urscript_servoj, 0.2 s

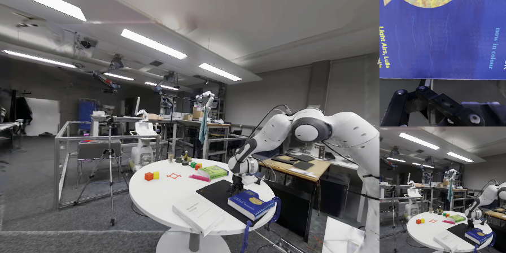R joints 30 44 -31 -112 42 148 -26, 612 -26 17, 5 0 -100, 8 100 0, 87. Camera 149 872 548, 74 -67 -7, -67 -74 8
servoj([0.5197, 0.7681, -0.5423, -1.9587, 0.7344, 2.5818, -0.4484])
rq_move(0)

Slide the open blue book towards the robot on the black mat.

servoj([0.5371, 0.6444, -0.5146, -2.1552, 0.7514, 2.6935, -0.5703])
